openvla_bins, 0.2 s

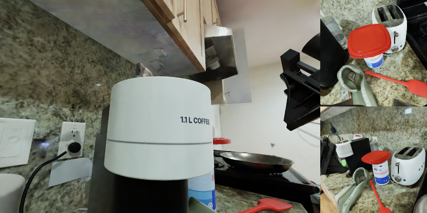R 325 42 317, -65 63 42, 71 31 63, 74. Camera 243, 2 -98 19

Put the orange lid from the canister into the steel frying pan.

122 132 133 114 142 151 255
